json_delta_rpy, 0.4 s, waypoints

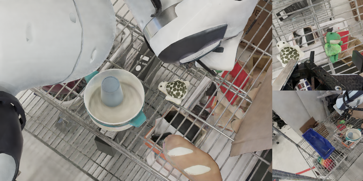R 783 -72 78, 20 9 -98, 95 -27 17, 72. Camera 323 -244 912, 32 26 -91, 62 -78 0

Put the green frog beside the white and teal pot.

{"arm": {"position": {"x": 5.0, "y": -3.2, "z": -8.1}, "rotation": {"roll": -1.0, "pitch": 0.5, "yaw": -0.5}}}
